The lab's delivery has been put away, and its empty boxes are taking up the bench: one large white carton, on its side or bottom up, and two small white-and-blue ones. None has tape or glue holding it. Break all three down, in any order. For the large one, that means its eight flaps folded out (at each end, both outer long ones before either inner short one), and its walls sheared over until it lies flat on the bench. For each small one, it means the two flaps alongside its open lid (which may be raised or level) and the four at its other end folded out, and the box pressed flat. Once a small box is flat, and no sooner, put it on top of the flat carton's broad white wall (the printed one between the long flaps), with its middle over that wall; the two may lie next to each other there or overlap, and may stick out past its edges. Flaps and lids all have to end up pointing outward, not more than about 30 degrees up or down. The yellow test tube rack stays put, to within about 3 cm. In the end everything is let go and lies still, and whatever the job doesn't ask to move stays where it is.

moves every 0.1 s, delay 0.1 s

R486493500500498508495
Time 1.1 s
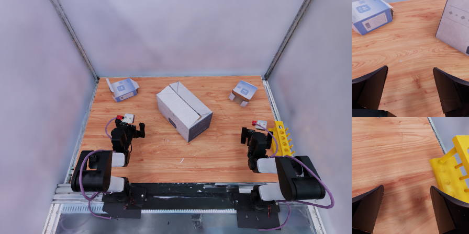C558 R602729365538535586592477469088 L441719379515520597599503484088

R472487500500496515495
R473485500501496515500
R464477505503494519494
R460479505501494522494
R465485504500495519495
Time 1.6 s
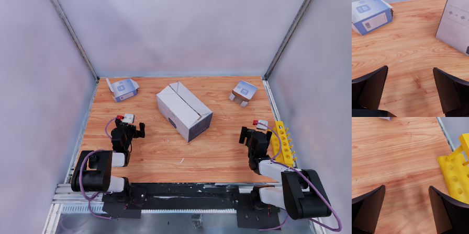C558 R595726364530540587595490472081 L441719379515520597599503484088

R461480504501494522494
R459480502500494523494
R465482502500495520495
R460475504502494522494
R458474504502494524494
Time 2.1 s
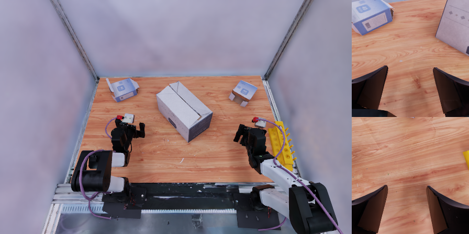C558 R583721363514546588597511478072 L441719379515520597599503484088

R464477503501495520500
R460472504502494522494
R457470504503494524494
R463473504503495520495
R459469504504494522494
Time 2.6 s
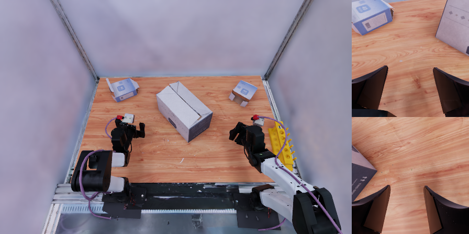C558 R571717363498549587593533483063 L441719379515520597599503484088

R457466504504494524494
R463468504504495520500
R460465504504494523494
R457463504504494524494
R463466504504495521500
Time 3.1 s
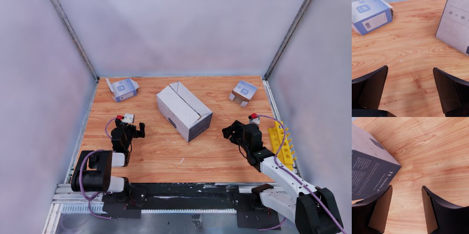C558 R560712363483547586584553487054 L441719379515520597599503484088

R459463504505494523494
R457461505505494525494
R463463506505495521500
R460461507506494522494
R462461508506495522494
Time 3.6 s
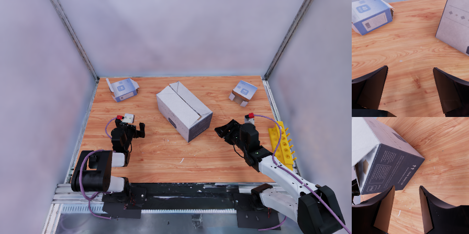C558 R548707362468544584571570490046 L441719379515520597599503484088

R462461508507495522500
R469464507507496518500
R473464507507496516494
R476464507507497515494
R476466507507496514500
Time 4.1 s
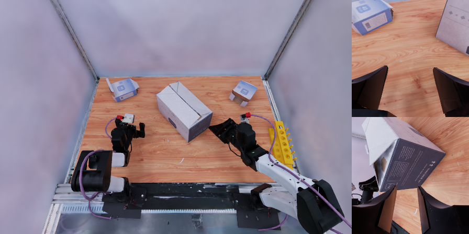C558 R539704362459537583558581492038 L441719379515520597599503484088

R477468506507496513500
R479468506507497512500
R480468506507497511500
R480469505507497510500
R481470505507497510500
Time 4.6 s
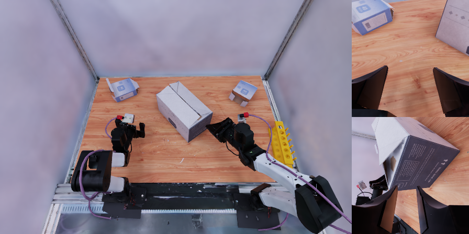C558 R535701362454533583550586493036 L441719379515520597599503484088

R483471505506497509500
R486472505506498508500
R489474505506498506500
R489475505507498505500
R490476504507498505500
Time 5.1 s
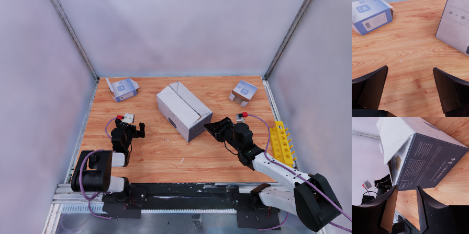C558 R533700362452531582546589494036 L441719379515520597599503484088

R490476504506498505500
R492479504506498504500
R495485503504499503500
R498494501
hold
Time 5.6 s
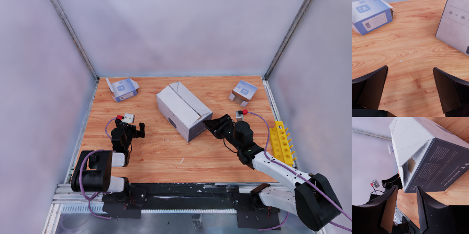C558 R530693364450523583542591500036 L441719379515520597599503484088

R500503499
R500503499
R500503499
R500503499
R501503500
R501503500
R501503500
R501503500
R501502500
R493502502499499499500
R486501505
R479500507500498499500
R476496509501498500500
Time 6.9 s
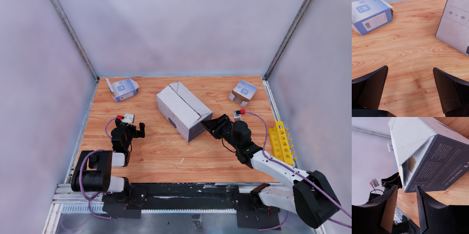C558 R527695364448525581543590499036 L441719379515520597599503484088

R480493515
R483491520503501502500
R485490524503502502500
R485491525504502502500
R486487519509501501494
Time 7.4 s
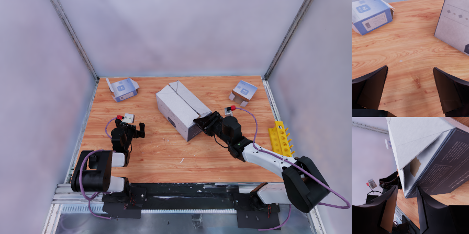C558 R519697369445528579544590498036 L441719379515520597599503484088

R487483513515501501494
R488479508520500500492
R489476507524500500500
R492481505525500498493
R495488503524501497495
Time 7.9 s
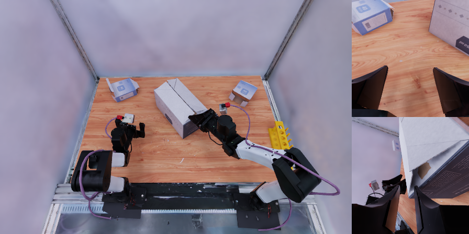C558 R513693372443516581543590512027 L441719379515520597599503484088

R498494501523501496492
R498495500523502496495
R502497501518502496479
R506498502513502497482
R508499502509502497489
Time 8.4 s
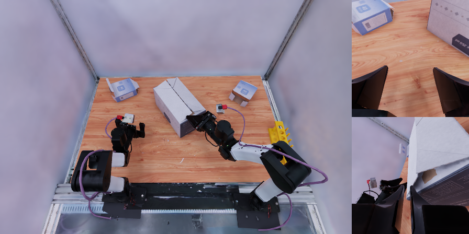C558 R510692373442500582545583532006 L441719379515520597599503484088

R508500502506502498500
R508504501504502498500
R508507501502502498500
R508507501501502498500
R508507501501502498500
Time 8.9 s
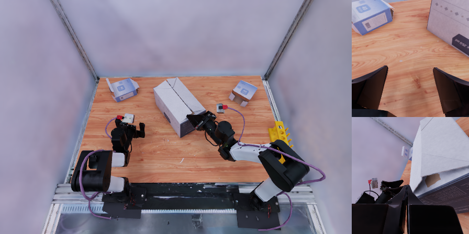C558 R510690373442495581545581537000 L441719379515520597599503484088

R508507500501502497500
R507506500501502498500
R504504500
R503500501
R502499501
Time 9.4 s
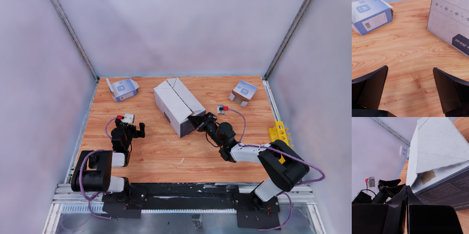C558 R512692373443496582547580537000 L441719379515520597599503484088

hold
hold
hold
hold
hold
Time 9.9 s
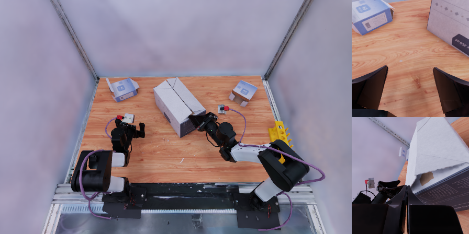C558 R512692373444495583547580537000 L441719379515520597599503484088

R501499497496503501514
R502498494494506503508
R503498491491508505513
R502494487489509506500
R504492492485508508513
R506494498480507508510
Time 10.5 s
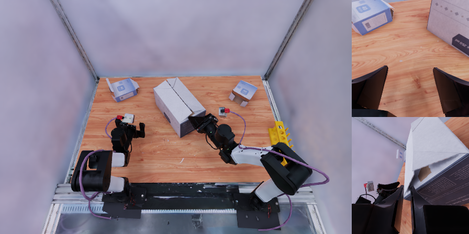C558 R513692372450500587548583528014 L441719379515520597599503484088

R506499503476505509516
R504499505475504509510
R501496507481503508507
R498496507488501505500
R495495506493500504500
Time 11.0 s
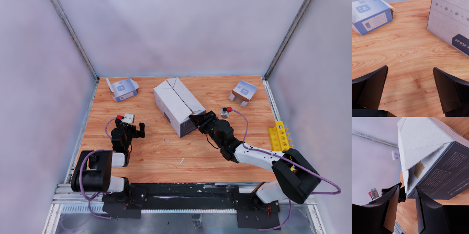C558 R515693372455516588543590505031 L441719379515520597599503484088

R494492504496499503500
R493491503498498503500
R494492502498498502500
R495493502498498502500
R495493502499498502500
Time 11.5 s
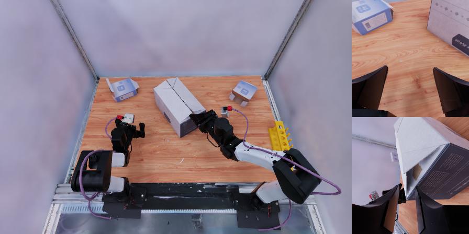C558 R515694373456519588542591501031 L441719379515520597599503484088

R495492502499499503500
R495492502
R497496501
R498500500
R499502499
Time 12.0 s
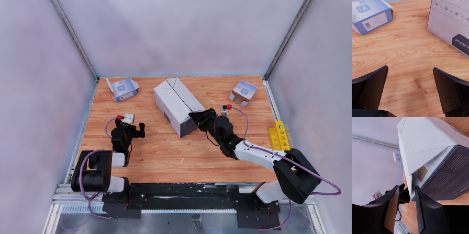C558 R514691374455518587539592501031 L441719379515520597599503484088

hold
hold
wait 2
R497499505
R494498509
R491497513
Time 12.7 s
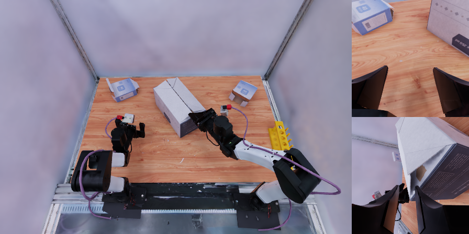C558 R514692374455519587540592500031 L441719379515520597599503484088

R491497514502500501500
R491495509508499500496
R490494505513498498500
R489491503518498498493
R489489501520498498495
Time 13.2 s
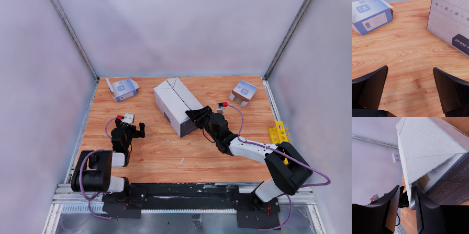C558 R510693379454517587540591504027 L441719379515520597599503484088

R489490499521499498493
R492491498521500497500
R496493497516501498500
R499494498513501497490
R501495500510501496491
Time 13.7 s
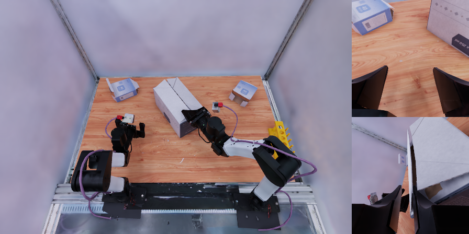C558 R505691380452502588542588521019 L441719379515520597599503484088

R503499500508501496483
R504503500506501496489
R504502499505501497494
R504499498504501498500
R504498498504501499500
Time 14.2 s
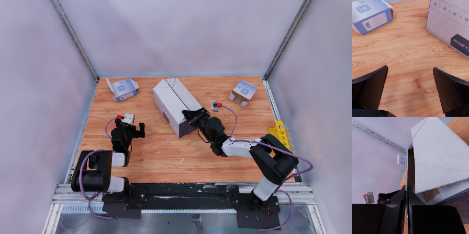C558 R505692381452499588546585525003 L441719379515520597599503484088

R504498498504501499500
R504498498504501499499
R504498498504501499499
R504498498503501500499
R503499498
R503500499
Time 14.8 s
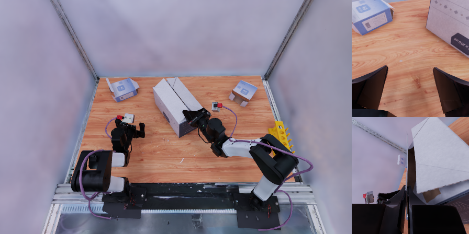C558 R506691380452497588546584528003 L441719379515520597599503484088

hold
hold
hold
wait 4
R507496499496502507499
R514492498492504513499
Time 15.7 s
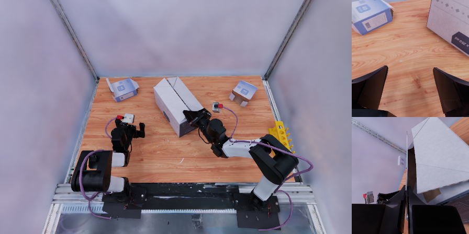C558 R506691380453496588546584528003 L441719379515520597599503484088

R520489496488506519499
R525484494487507523499
R526481492487508527499
R527480490487509529499
R528483488487509529499
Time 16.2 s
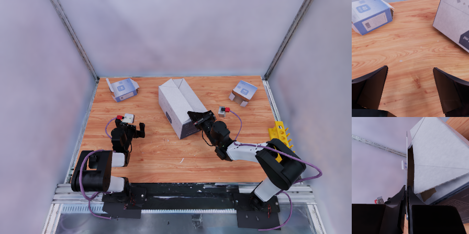C558 R513690378460500592532594514003 L441719379515520597599503484088

R528486486488509530499
R529488484489509530499
R529490484489510530499
R531494485490509531499
R532497486490508531499
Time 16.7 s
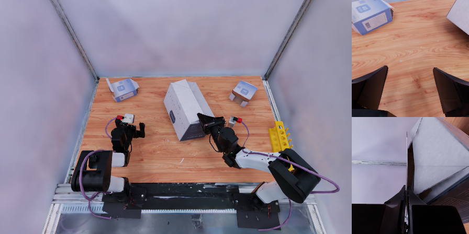C558 R525689373472502596504600499003 L441719379515520597599503484088

R536500491492506528499
R542500497493505524499
R546500505496503515499
R545501509498500507499
R529502507499496502499
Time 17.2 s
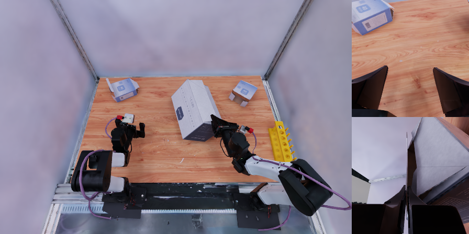C558 R541689371483503598477597493003 L441719379515520597599503484088

R523502505502494492499
R520501504504493484499
R521501504505493476499
R523502505506494471499
R517504504506494469499
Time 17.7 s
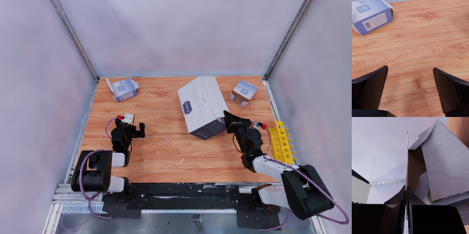C558 R556688376485500599485599497003 L441719379515520597599503484088

R512505503505493468499
R507506503505493467498
R506508504504493465498
R502509503504493465498
R499510502503493465498
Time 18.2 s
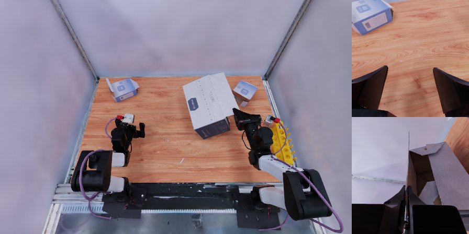C558 R566685378487494599516598508003 L441719379515520597599503484088

R495509502503493466498
R495504502505493467499
R495496502507494468499 L513497503500508500487
R494489502509494469499 L527494507500516499487
R492484502510495470499 L539490510500523499477
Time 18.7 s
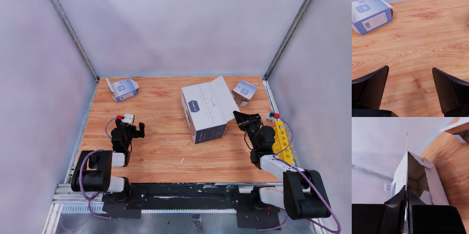C558 R568691378482498598551585511003 L441719379517520597598503483081

R490482501511495469499 L548486514500528499486
R490485501510497469499 L552484514501531499477
R489487501509497469499 L553486512500532499486
R488489500509498469499 L553488510499532499477
R488490500508499469499 L554488508499533499486
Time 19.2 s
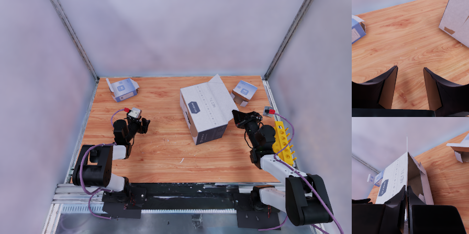C558 R565686377477493597575562523003 L455715384543520588590500456048

R488491499508500469499 L553488507500533499478
R487492500507500469499 L552490506500533500487
R487494500507501469499 L548496504499533501483
R487495499507501469499 L545500502498533502491
R488497499506501471499 L540502500498531503486
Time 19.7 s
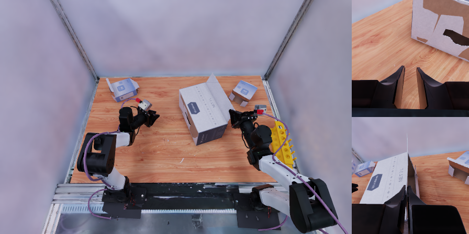C558 R559683376473490596591531529003 L471712390570520569570498429021

R490498499505501474499 L536504497498528503491
R492498500504501477499 L531503495498525503494
R495499501502501483499 L523502493499519502500
R498500502500501489499 L519502494499517501492
R500500502499501493499 L516502494499515501492
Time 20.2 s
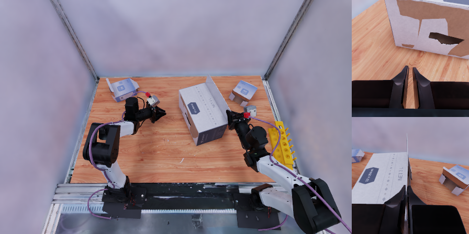C558 R555682374470489595595505530003 L481713392584524549551498414006

R500500502498501496499 L517501496499515501500
R499500502498500497499 L517499497500514501500
R499500502498500498499 L517499496500514500500
R498500502 L517499496499514500500
L514499496499512500500
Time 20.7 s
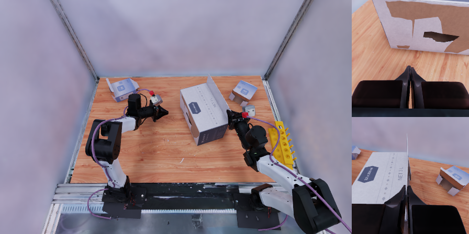C558 R556683375471491595596500529003 L484714392588526539541498409000

L511499495499510500500
L509498494500508499500
L508498494500507499500
L508497495500506498500
L507497496500506498500
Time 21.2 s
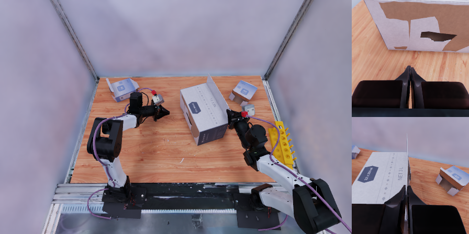C558 R556682375471492595596500529003 L486715392590527534536498407000

L506496497500505499500
L504497498500503499500
L502498498
hold
hold
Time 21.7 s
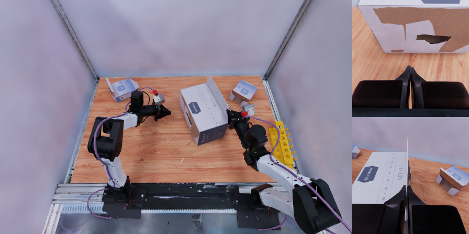C558 R556682375471492595596500529003 L488714391592525530532498405000

hold
hold
R500501499 L499500500520505506514
R500502499 L499501500541510513509
R500503499 L499501499559515518517
R500503499 L499499498569517521507
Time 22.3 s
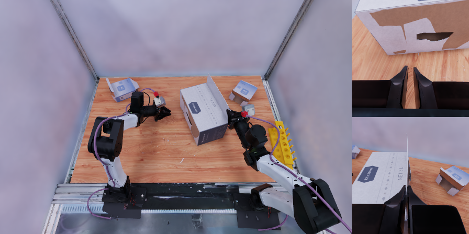C558 R556682375471492595596500529003 L488715391592526529526515404011

R500504499 L498492502576518522515
R500505499 L497486506581518522510
R499505499 L503488503566512523510
R500505499 L510492497549506525505
R500505499 L515494493535500526507
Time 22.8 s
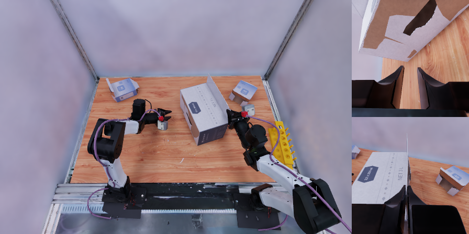C558 R556682375471492595596500529003 L489718389592528527494579439028

R500505500 L515496492527495527505
R500505500 L509505492520491527506
R500505499 L505514492516488528500
R500505499 L501518493513488527507
R500504499 L497516495512488525505
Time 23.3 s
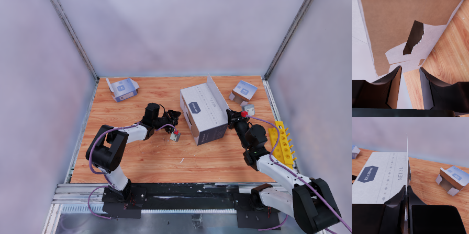C558 R556683375471491595596500529003 L500716384584543534469589466036

R500504499 L493512498511488521500
R500504500 L489507501508489516500
R500504500 L488505501507490513500
R500504500 L489503501507491512500
R500504500 L492501500507492511500
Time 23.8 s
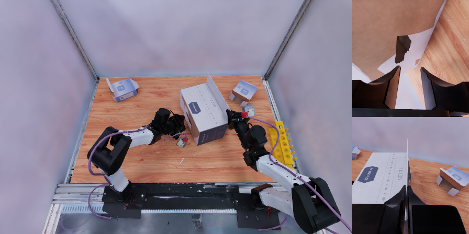C558 R556683375471490595596500529003 L503721381572555543453584472040

R500503500 L495500498507493511500
R500503500 L495499499507493511500
R500503500 L494497501507493509500
R500503500 L492496503506493507500
R500503500 L490494506505494504500
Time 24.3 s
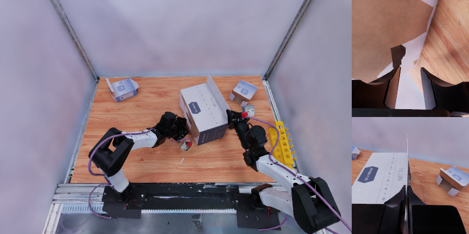C558 R556683375471490595596500529003 L505723379565560547444579475040

R500503500 L490493507504494503500
R500503500 L491493506504495502500
R500503500 L491492506504496501500
R500503500 L493492505503497501500
R500503500 L495493503503498500500
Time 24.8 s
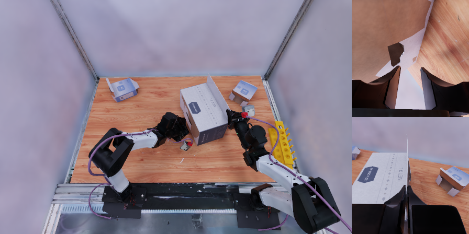C558 R556683375471490595596500529003 L504722380561561550442578475040

R500503500 L497497502
R500503500 L498501500
R500503500 L499503500
R500503500 L499503499
R500503500 L500503499
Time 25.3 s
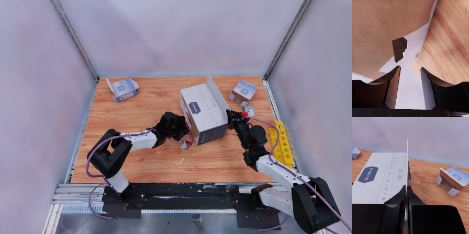C558 R556683375471490595596500529003 L503720380560560553443578476040

R500503500 L500503499
R500503500 L501501499
R500503500
R500503500
R500503500
R500503500
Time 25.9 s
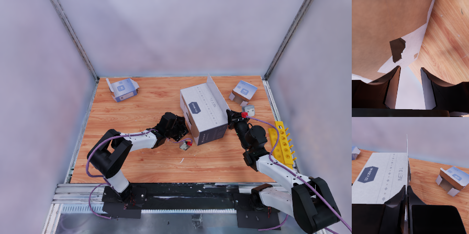C558 R556683375471490595596500529003 L503721380560560552442578476040

R500503500
R500502500
R500502500
R500502500
R500502500 L508508502499500502500
R500502500 L515516504498501504500
R500502500 L518520506498501504500
R500502500 L521519509
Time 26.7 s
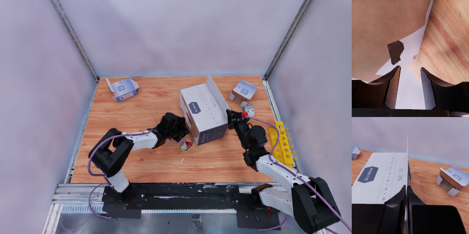C558 R556683375471490595596500529003 L504724380560562551441577475040

L522514512
L524511515503498499500
L519505514504498498500
L513499512503498498500
L499491507503498499500
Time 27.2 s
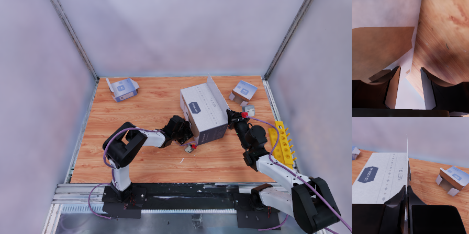C558 R556683375471490595596500529003 L509734381558566548437574474040

L488488503502498501500
L479485499501498505500
L471483495499499509500
L464482493497498514500
L461485491495498517500
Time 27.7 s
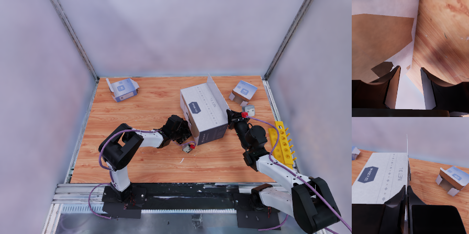C558 R556683375471490595596500529003 L505730380556566549436573475040

L469496491495499515500
L470494492494499517500
L470489494494499519500
L469480494493497521500
L469469496494496522500
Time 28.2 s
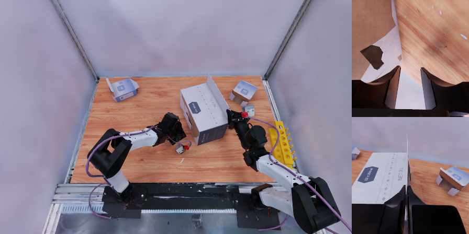C558 R556683375471490595596500529003 L496727376545578544425560472040

L475476496495496517500
L479488495496497513500
L483500493496498510500
L487501495497499507500
L491498498498499505500
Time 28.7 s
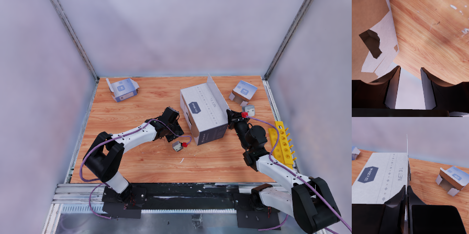C558 R556683375471490595596500529003 L491720376533584543419549468040

L493496499499499504500
L494495501500499503500
L497493502
L499493503
L500494502
